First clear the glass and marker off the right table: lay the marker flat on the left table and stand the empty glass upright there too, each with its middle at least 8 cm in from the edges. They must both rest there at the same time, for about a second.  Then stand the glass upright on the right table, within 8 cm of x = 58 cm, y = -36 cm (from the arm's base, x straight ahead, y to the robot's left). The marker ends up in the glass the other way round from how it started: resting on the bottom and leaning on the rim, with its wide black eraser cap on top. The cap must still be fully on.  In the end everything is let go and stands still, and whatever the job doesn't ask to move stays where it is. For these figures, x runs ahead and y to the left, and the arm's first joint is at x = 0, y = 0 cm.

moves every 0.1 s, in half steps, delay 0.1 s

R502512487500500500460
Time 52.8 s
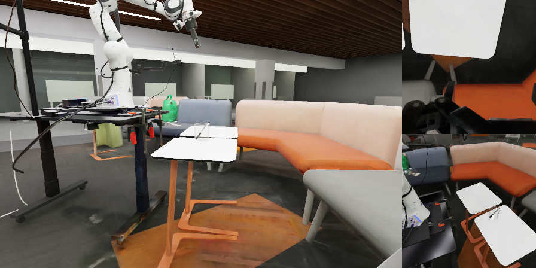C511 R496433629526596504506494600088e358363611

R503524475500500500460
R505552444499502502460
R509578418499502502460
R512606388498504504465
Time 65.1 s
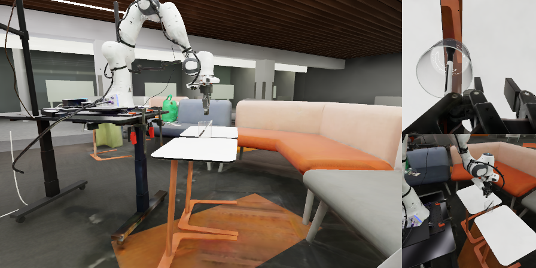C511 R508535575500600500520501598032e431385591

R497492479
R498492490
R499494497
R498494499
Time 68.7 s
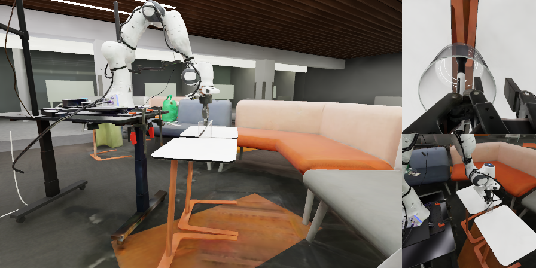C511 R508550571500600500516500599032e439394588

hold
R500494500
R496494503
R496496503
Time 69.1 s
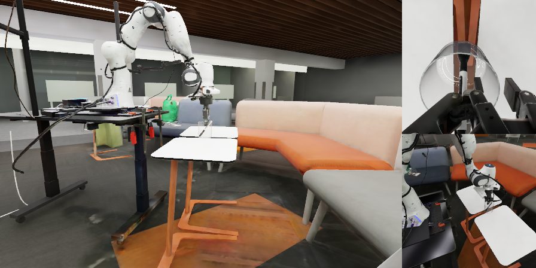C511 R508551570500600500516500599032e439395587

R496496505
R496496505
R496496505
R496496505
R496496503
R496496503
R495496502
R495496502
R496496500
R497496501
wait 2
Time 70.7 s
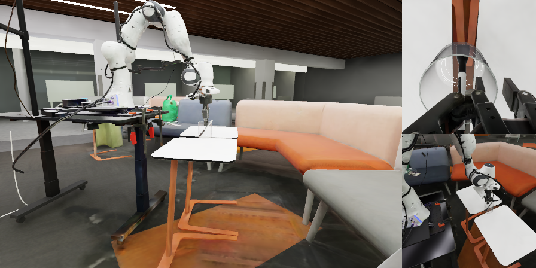C511 R508550571500600500516500599024e439394587

R500500500500500500481
R500498500500500500489
hold
hold
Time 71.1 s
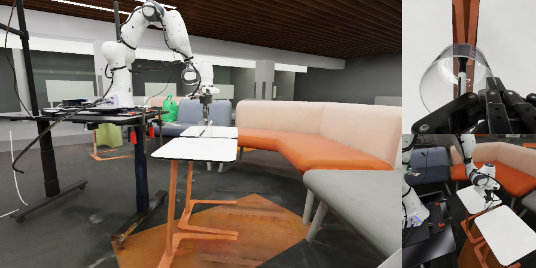C511 R508550570500600500516500599004e439394587

hold
R499488502
R499472502
R501440512500498500497
R504410524500496500497
R509406564499490502497
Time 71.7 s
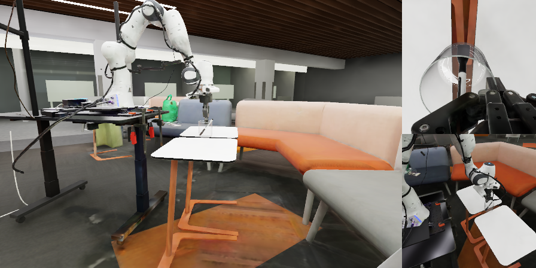C511 R508547571501600500515500599004e437392588

R513414602499486502497
R517442639499484502497
R520468661499484502497
R518492655499488502497
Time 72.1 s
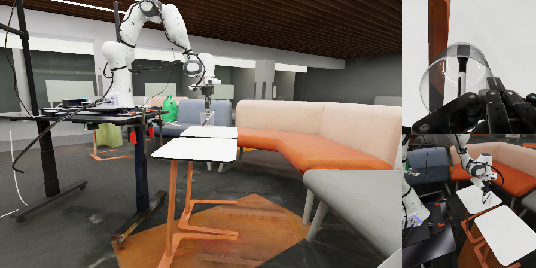C511 R511536586501600501509499600004e433386594

R519504640499490502497
R518526600496494503497
R520546570
R521560535
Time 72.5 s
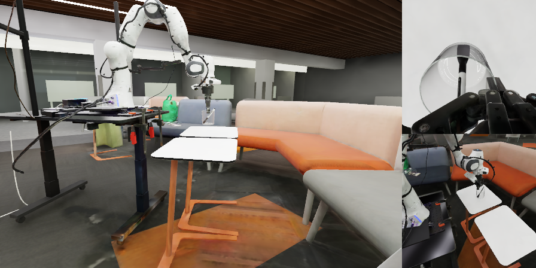C511 R512536609501600501503499600004e434386603

R525566512
R528562498
R530554492
R530542492
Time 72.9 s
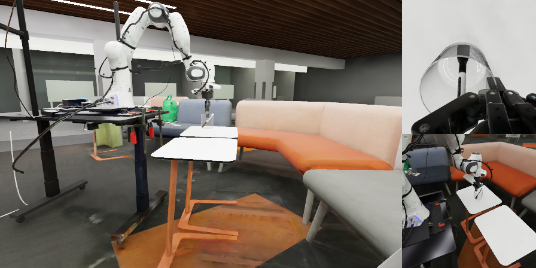C511 R511543613498600501503499600004e438390605

R529534494
R529526496
R528522498
R528518498
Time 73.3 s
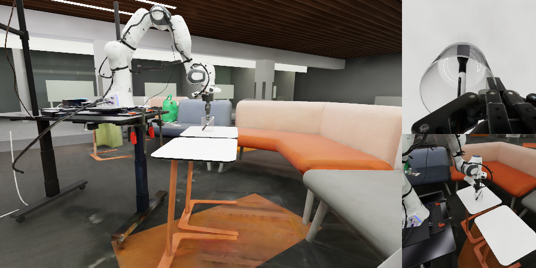C511 R511548612498600501503499600004e440393605

R526514497
R526512497
R524510496
R524508496
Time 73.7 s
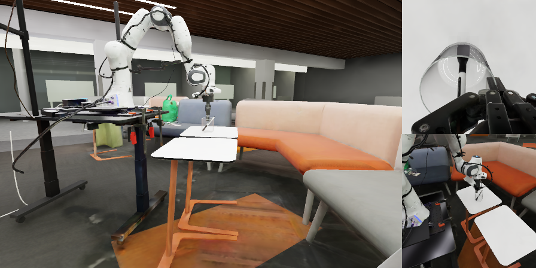C511 R512549612498600501503499600004e441394605

R524508496
R521508497
R514508498
R507506499
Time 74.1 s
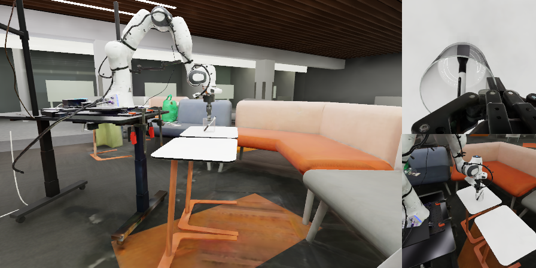C511 R514550612500600500503500600004e442395606

hold
hold
hold
hold
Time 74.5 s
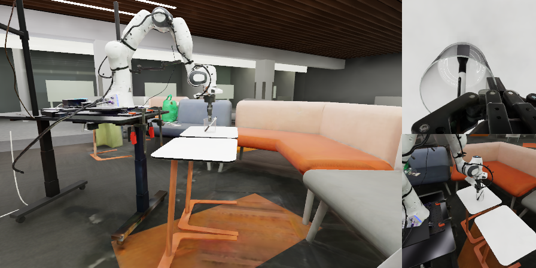C511 R515550612500600499503501600004e442396606

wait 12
R497500501502500501521
R498498499502500501521
R498498499502500501519
R501496503503500499510
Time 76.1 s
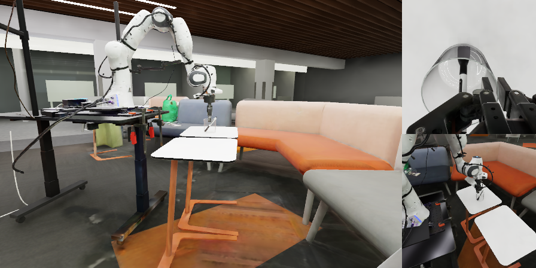C511 R514550611500600499503501600019e442396606

R502478505
R504462506
R500436496500498496500
R496412485499498493500
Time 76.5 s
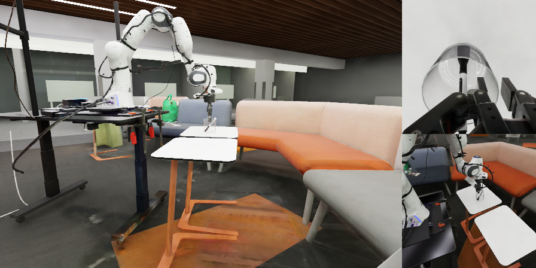C511 R515550611500600500504500600025e442396605

R491422473499500475500
R488440465499500457500
R479466461497500452500
R472484462495500455500
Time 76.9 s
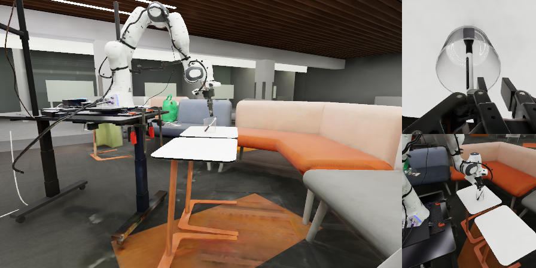C511 R518541608516599500505499600025e437389605

R475490470496500467500
R485490480497500479500
R496490489497500488500
R503492493498500495500
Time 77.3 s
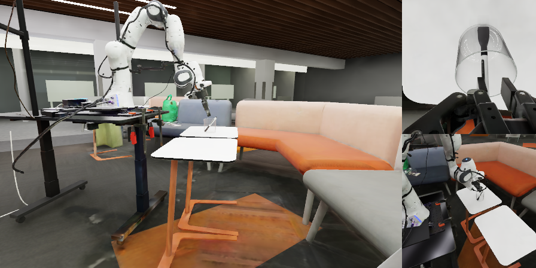C511 R514540603532595499505499600025e437389605

R505494498
R504496500
R504496500
R504496500
R504496500
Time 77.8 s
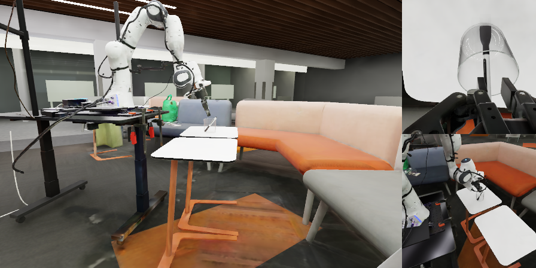C511 R513540603534594499505499600025e436389605

R504496500
R504496500
R504496500
R503496499
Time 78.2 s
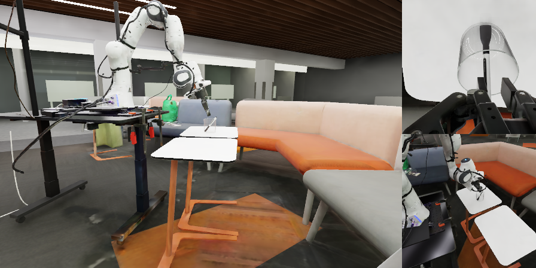C511 R514539603534594499505500600025e436389606

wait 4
R504514500
R509530500500498500500
R516550499
R521568497
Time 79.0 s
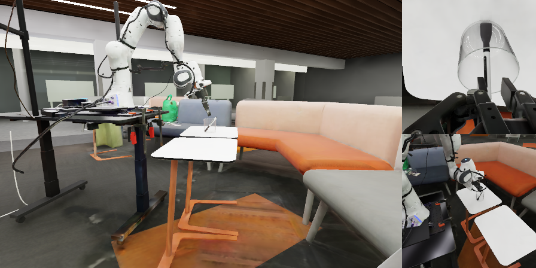C511 R514540603534594498504500600025e437389606

R526574497
R526572497
R523562498
R521552499
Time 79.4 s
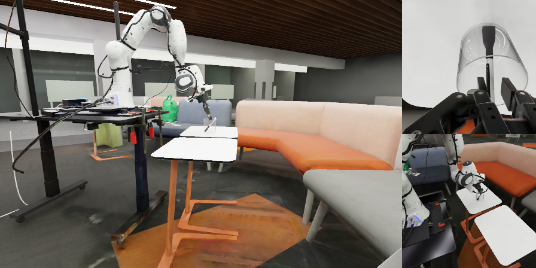C511 R516547603533594498504501600025e441395606

R516538499
R512526499
R509518500
R507516499
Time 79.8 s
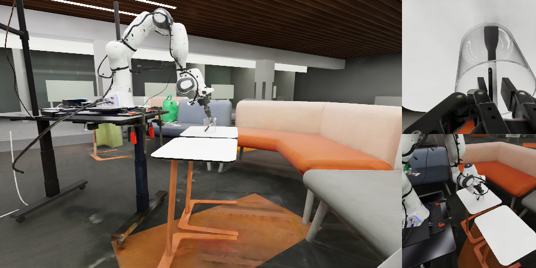C511 R518551603533594498503501600025e444399606

R504514500
R503516499
R501514498
R501512498
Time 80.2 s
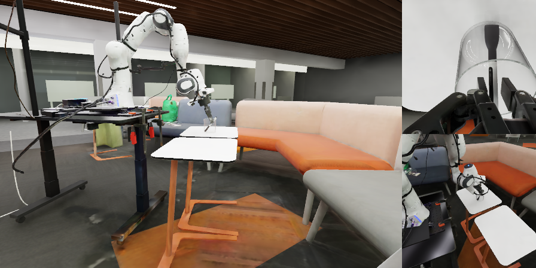C511 R519551602534594498504501600025e445399606

R502506501
hold
R501498503
R501496503
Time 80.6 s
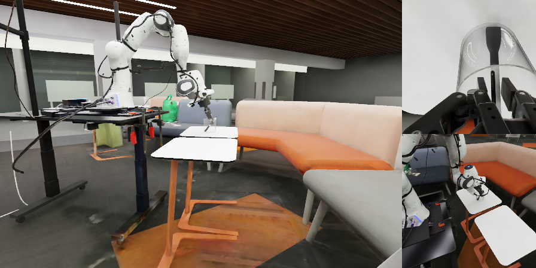C511 R519553602534594499504500600025e445401606

hold
hold
hold
hold
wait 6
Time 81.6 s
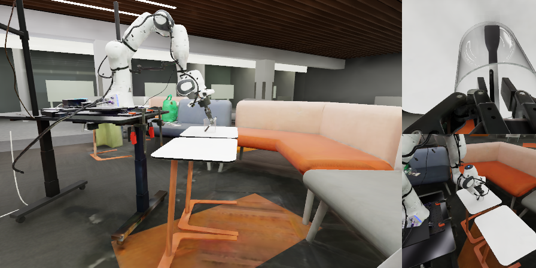C511 R519553603534594499504500600025e445401606

hold
hold
hold
R497498501500500500475
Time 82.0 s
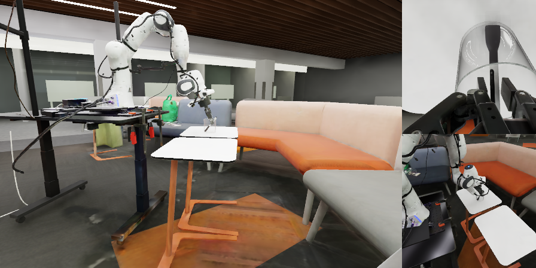C511 R519553602534594499504500600025e445401606

R496498500500500500475
R496498500500500500479
R496498500500500500488
R496498500500500500490
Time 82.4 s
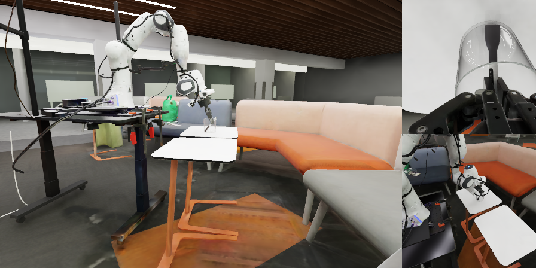C511 R519553602534594499504500600010e445401606

R497500501500500500490
R497486501500500500490
R500470500
R500450500
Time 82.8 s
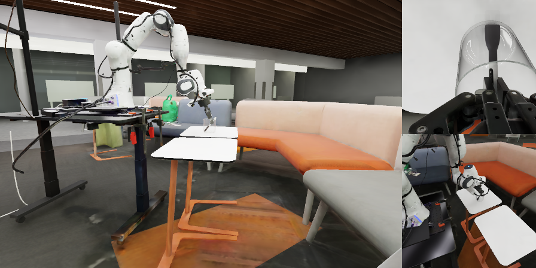C511 R519552602534594499504500600010e445400605

R500434500
R501412498
R503396499
R501384512499498511490
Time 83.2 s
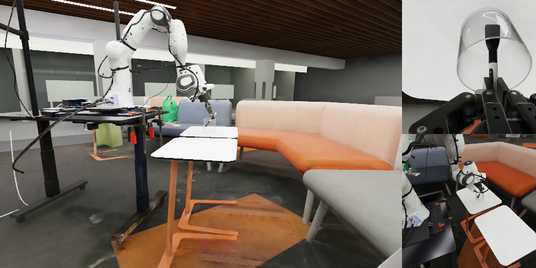C511 R520543603536593499504500600010e440393605

R498378523498496517490
R491414569497492530490
R484452606497490539490
R485488628494486548490
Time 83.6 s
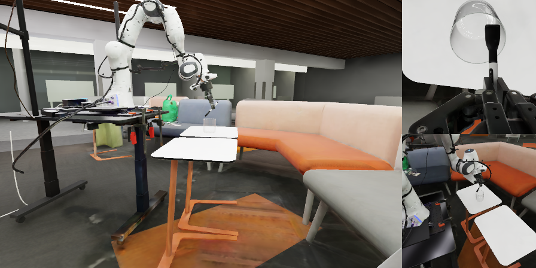C511 R520528608527596499501501600010e430382606

R495512635494486555490
R505532618493486561491
R516548599491488565491
R524576574491488565491
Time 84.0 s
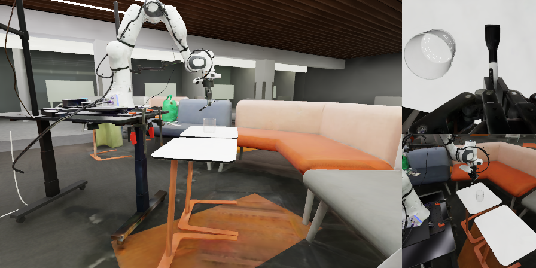C511 R514525626502600498491502600010e428381611

R530600557492486563491
R534630534494488555491
R537650520494490548491
R536654509496494536491
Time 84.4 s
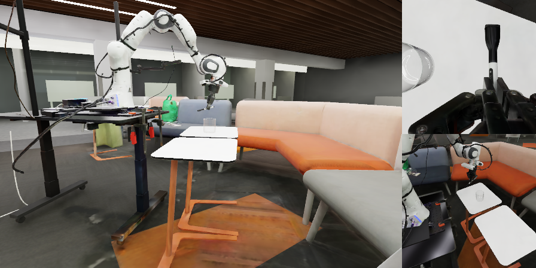C511 R512534637467594492481501598010e442397616

R534650503496496527491
R531628500496498518491
R527608500495498511491
R525586499495500506491
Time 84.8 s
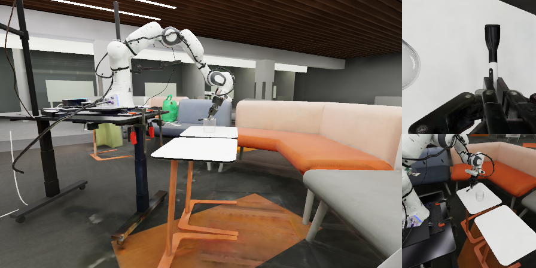C511 R513551638455589491478499598010e452417618

R521572497494500504491
R519558494495500502491
R515552492493500501491
R513544491494502499491
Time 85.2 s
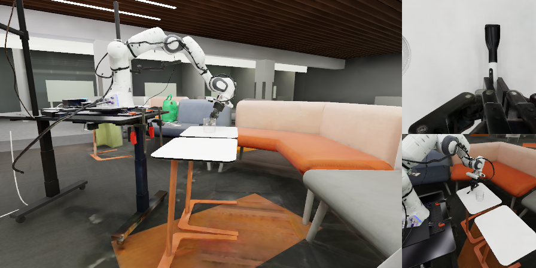C511 R515560639453588491477498597010e454428619

R512540490494502499491
R510536489494502499491
R508534488494502499491
R508530488493502501491
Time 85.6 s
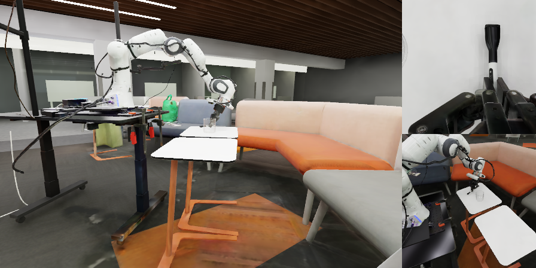C511 R515564639452588491478497597010e455431619

R508526488493502501491
R508524488494500499491
R506524487494500499491
R505522489494500499491
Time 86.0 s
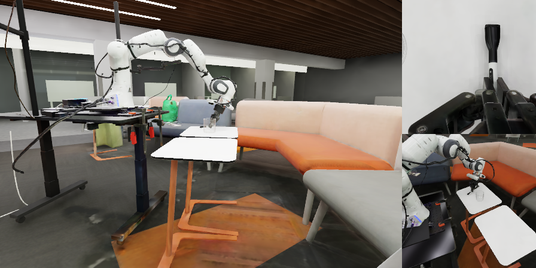C511 R516565639452588492478497597010e455433619

R503520488494500499491
R503516488494500499491
R500500500500500500491
hold
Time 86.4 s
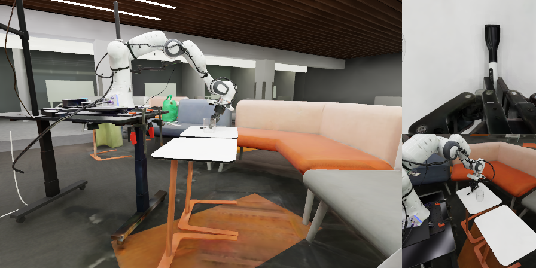C511 R516566639452587491478497597010e455434620

hold
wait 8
R500500500500500500517
R500498500500500500517
R500498500500500500516
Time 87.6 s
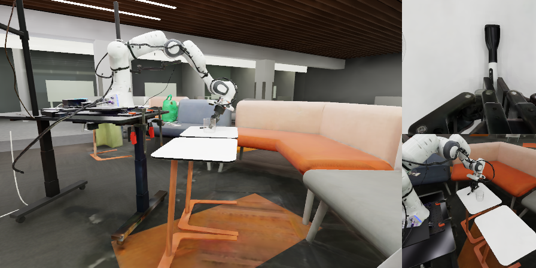C511 R516566639452587491478497597014e455434620

R500498500500500500507
R498482499
R498468499
R492456498502500487500
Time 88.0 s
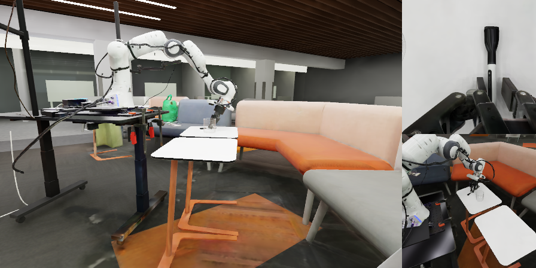C511 R516566639452587491478497597026e455433620

R486446497505500476500
R477448493508502455500
R464450487511502441500
R449452482513504431500
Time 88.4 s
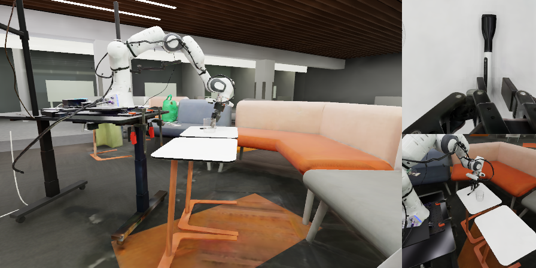C511 R522562642468595495477497597026e453423619

R411462472510504434500
R367486467509504444500
R343508466507502453500
R358508471506502461500
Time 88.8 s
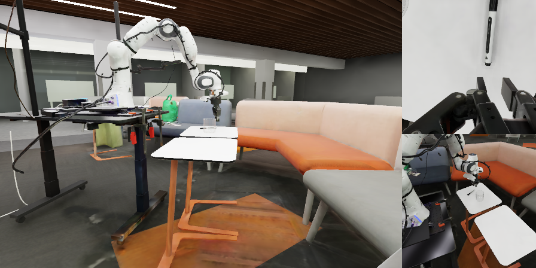C511 R526555641509600504477498597026e447406618

R409484482506502461500
R452464494506502470500
R474456499504502478500
R485462499502504487500
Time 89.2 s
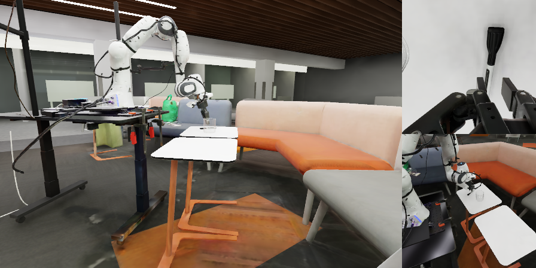C511 R512558638527596507477500597026e445403622

R491468500501504494500
R493474501
R495478502
R496482500
